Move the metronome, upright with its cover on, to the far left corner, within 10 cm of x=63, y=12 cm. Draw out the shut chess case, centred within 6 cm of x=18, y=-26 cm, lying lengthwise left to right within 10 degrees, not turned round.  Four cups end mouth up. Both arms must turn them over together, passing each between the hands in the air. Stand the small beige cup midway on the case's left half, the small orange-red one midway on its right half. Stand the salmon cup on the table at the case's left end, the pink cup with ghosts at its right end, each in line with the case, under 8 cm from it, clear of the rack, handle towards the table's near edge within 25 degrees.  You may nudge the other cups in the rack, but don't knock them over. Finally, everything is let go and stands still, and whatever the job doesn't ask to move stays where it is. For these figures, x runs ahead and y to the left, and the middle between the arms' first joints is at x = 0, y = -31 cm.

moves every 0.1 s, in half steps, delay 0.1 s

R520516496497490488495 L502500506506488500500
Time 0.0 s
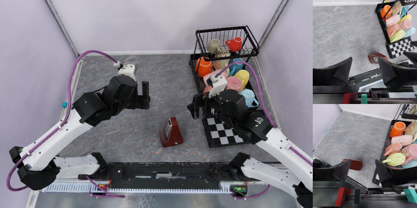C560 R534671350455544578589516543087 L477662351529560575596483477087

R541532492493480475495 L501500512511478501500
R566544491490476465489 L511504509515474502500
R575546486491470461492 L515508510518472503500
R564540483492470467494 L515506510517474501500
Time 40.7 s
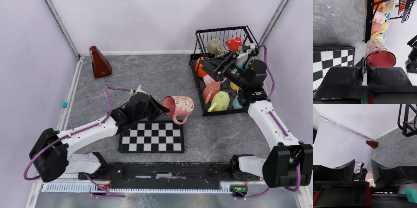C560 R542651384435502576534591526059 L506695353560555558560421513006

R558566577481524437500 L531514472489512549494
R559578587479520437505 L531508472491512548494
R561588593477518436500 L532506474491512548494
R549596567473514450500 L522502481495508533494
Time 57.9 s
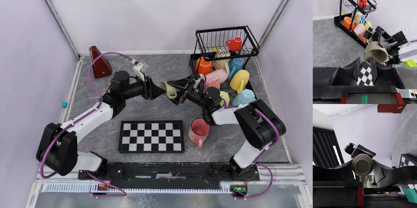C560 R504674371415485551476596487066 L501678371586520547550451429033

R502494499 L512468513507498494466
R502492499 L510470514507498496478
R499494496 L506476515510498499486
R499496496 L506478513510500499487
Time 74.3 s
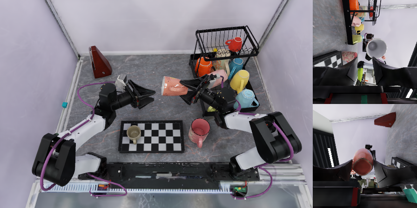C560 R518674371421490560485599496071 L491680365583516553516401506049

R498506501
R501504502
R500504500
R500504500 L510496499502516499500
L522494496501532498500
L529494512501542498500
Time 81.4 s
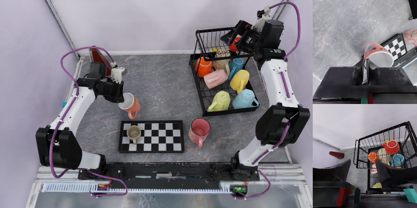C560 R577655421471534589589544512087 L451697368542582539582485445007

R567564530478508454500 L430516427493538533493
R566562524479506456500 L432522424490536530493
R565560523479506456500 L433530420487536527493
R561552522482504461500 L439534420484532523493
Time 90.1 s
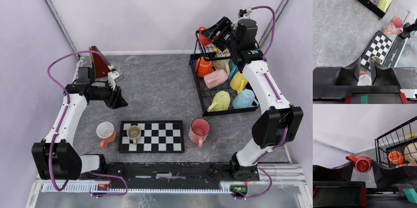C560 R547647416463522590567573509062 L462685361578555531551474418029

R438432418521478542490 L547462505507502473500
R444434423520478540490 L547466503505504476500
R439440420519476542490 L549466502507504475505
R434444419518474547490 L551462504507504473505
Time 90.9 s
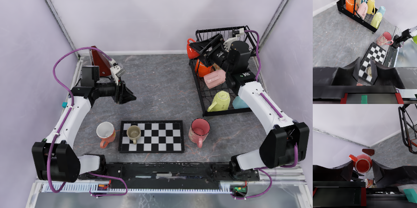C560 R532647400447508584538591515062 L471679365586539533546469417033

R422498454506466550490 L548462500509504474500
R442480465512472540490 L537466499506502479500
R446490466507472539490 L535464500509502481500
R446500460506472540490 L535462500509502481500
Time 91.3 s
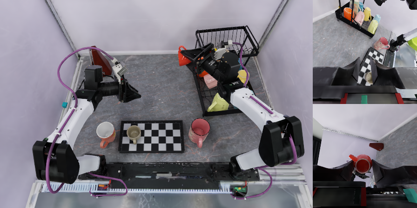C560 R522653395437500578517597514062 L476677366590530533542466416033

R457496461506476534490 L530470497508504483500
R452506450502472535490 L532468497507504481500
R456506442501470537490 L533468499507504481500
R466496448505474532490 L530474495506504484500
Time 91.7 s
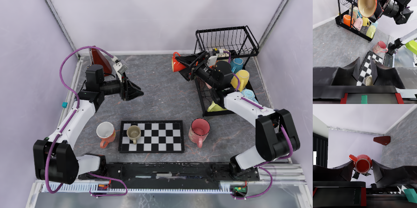C560 R515659391430495572502600509062 L479674367592523533539466415033

R463506440501470531490 L530474497506502484500
R466504433499470532490 L531476499506502484500
R473498437502474529490 L529480498504502486500
R474506435499474525490 L527484498502502487500
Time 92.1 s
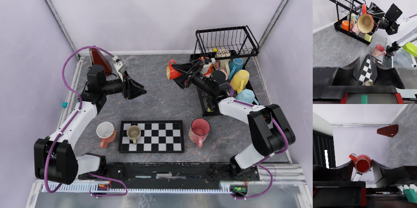C560 R510665385424490564488599501062 L483671367593516532536465413033

R481502441500476523490 L523490501501500489500
R485502442502478520490 L523496501499500490500
R487502450503480518490 L523498500497500490500
R489500455504484513490 L518498499498500492500
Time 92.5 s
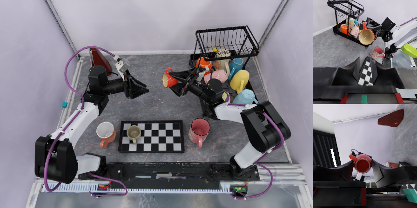C560 R506669378420488558480598493062 L485669368594511531533465412033

R493496461505486511490 L516500497498500494500
R494496466504490507490 L514502498
R495498468504490507490 L514506498
R496502472504490505490 L512508497
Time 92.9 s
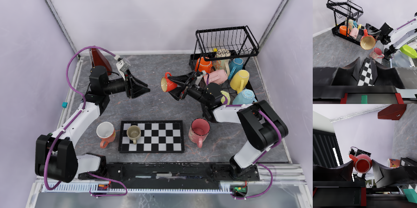C560 R505671375417486555477597489062 L486669368595509531532465412033

R496504472504490505490 L512508497495498497500
R496506472503492503490 L512508497
R496500474506492505490 L512506499
R497494476507492504490 L510506499
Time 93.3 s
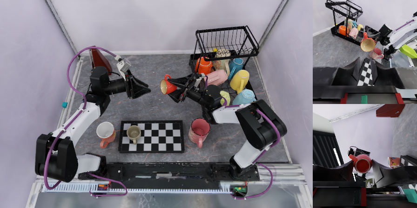C560 R504674373417488554476596485062 L487669367595509530531464412033

R499490482509494503490 L508506500
R499488484509494503490 L508506500
R499488484509494503490 L508506500
R501488483509494503490 L506504500
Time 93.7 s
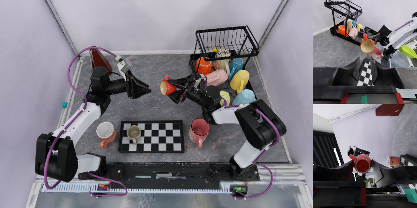C560 R504674373416487553476596485062 L488670367595509530531463412033

R500490485509496502490 L503502503
R501494489507498502490 L499500504
R500496494
R499498496
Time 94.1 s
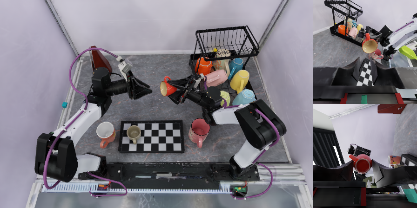C560 R504673371415484551475596487062 L488670367595509531532462413033

hold
hold
R501504502
R501504504
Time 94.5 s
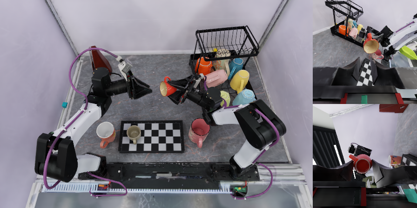C560 R504672370415483550474596489062 L488670368595509531532462413033

R501504504
R501502504
R501502504
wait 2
L512498507502504499500
L523496514
L540498522501506498500
L550496529501506498500
L553486532505504496500
L553480532507502496500
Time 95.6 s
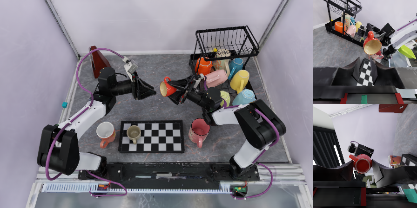C560 R504673370415484550475596488062 L493675368596511527529459414033

L546478528509500495500
L543480525507500496500
L534480523507498496500
L527478521507498496500
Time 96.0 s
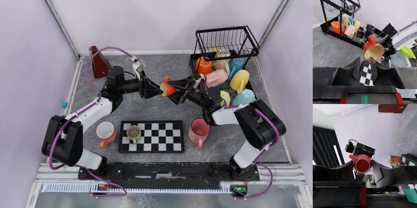C560 R504673370415484551475596488062 L500676370596511525527459413033

L518474520507498496500
L511472517507498496500
L509472516507498496466
L506472515508498498466
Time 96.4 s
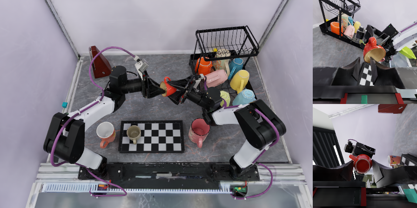C560 R504673371415485551475596488062 L502677371596510524526458413021

R499496498 L506474515508498498479
R499494498 L506476513510500499487
R499494496 L506478513512500499488
R499498496494496502490 L503482510512500499488
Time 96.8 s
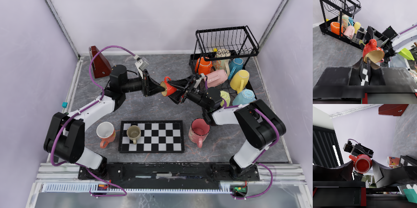C560 R504673371416484552475597491062 L503676372596510525527456414012

R496500495494494502490 L502484508510500499490
R496502495494494500490 L502486506510500499490
R496502495494494500490 L502486506510500499490
R494502495494494500490 L500488506510500499490
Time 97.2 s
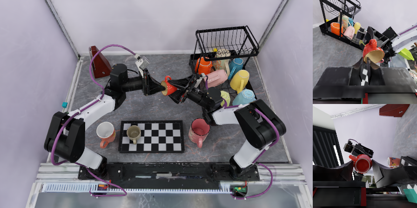C560 R505673372417483553475596491062 L503675372596510525527456414012

R494502495494494500526 L499488504510500499490
R494502495496496499526 L499488504510500499490
R494502493496496499524 L499490504510500499490
R502500508503506497500 L501502489493504498493
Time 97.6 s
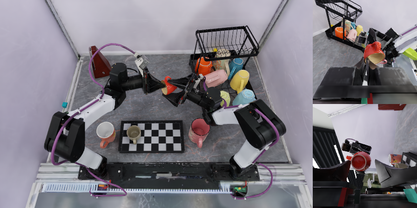C560 R504673370414485549474595485085 L503673374596508528529465411007

R503496510508508498500 L501510483485504498493
R503498510510508497500 L501510483485504498493
R503498510510508497500 L501510483485504498493
R503492503510504499500 L500510485485504498493
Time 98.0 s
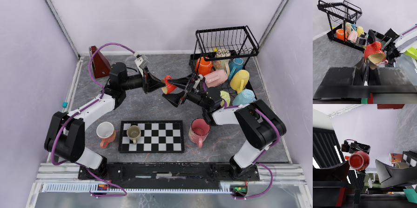C560 R504673369414485548475595484087 L503672375596508528529466411007

R501488498511500501500 L500510485489504499493
R519494488509498502500 L499518484488506503493
R540502480506496500500 L497526484489506505493
R564520475505498494500 L488536481487504512493
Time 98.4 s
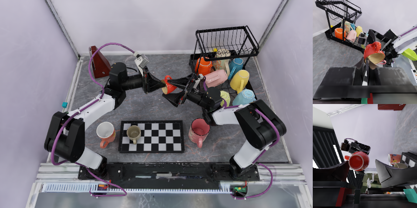C560 R504673369414484548475596487087 L503672374596508527528462412007

R579540470500498487500 L478544482485500519493
R564542471500498487500 L475542486487496519493
R557544468503496480500 L470542484489492526493
R556548471502498472500 L469542480491490534493
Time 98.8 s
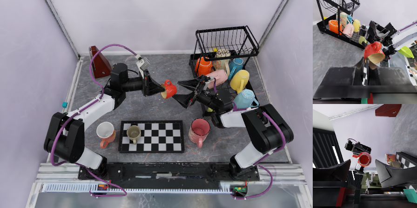C560 R515676369416488552478597488087 L502676370596514522526457414007

R557542473508498464500 L471546473490490545493
R556532479515500458500 L476548474491490553493
R546528478517498453500 L481544472490492559493
R542530481519498451500 L481544470491492563493
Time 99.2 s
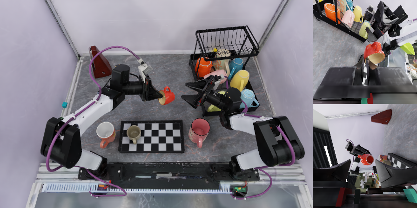C560 R525677368417496556492600496087 L501682365593531521533455417007

R540522486521500450500 L476550468490492565493
R542514494523500450500 L473556464489492568493
R543510496523500450500 L471562465487494569493
R543510496523500450500 L469566467487494570493
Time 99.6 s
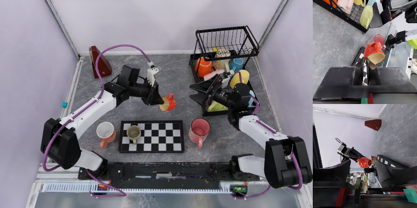C560 R531676367420508560515599508087 L502685358583553517542460419007

R543512496523500450500 L468570468485494571493
R543512496523502450500 L465568467486496573493
R546510499523502451500 L465562465486496573493
R546506501525504451500 L465556465488498572493
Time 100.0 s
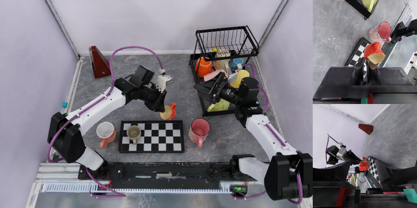C560 R538674368425518564538591519087 L502692351566575511551466421007

R547504505525506451500 L467554466487498570493
R547500505525506451500 L467552466489498568493
R550498508527508450500 L476550474491498561493
R551496510527508450500 L481550478496498556493
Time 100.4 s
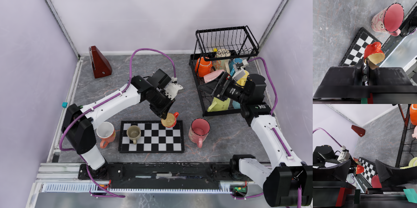C560 R545673368433525570558576528087 L504699345545589503556475421007

R549498511525508451500 L483552486497498545493
R545496510522506456500 L481550493501498537493
R536496510518504463500 L477542500503498530493
R531496507516504470500 L470534503504498526493
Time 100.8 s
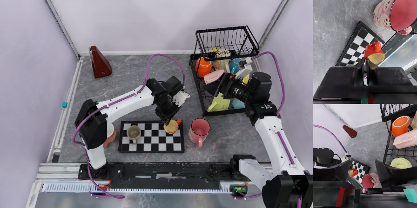C560 R551671369442530576574558534087 L506706342531595499558480421007

R525494507514502477500 L468532503502500522493
R521492506513502481500 L465530502502500522493
R519488509514502483500 L462536499500500523493
R515488508513502486500 L462538499500500523493
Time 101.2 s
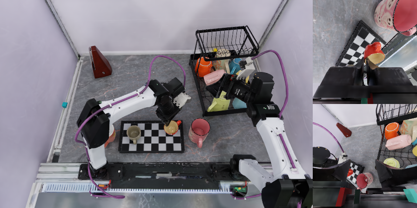C560 R555671369448533579581546535087 L506707341529596500559482421007

R515484508513500488500 L462536499500500523493
R512480507513500488500 L465530500500500521493
R511480507512500490500 L467526501501500518493
R506482507508500493500 L467524501501500518493
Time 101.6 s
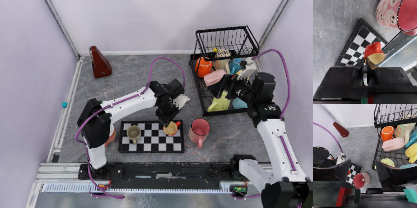C560 R557670369451533581585539536087 L505709341528596499559482421007

R504488507506498498500 L467524501501500518493
R502492506 L467522501501500518493
R500492506 L469520501501500518493
R498492507 L475514499500502515493
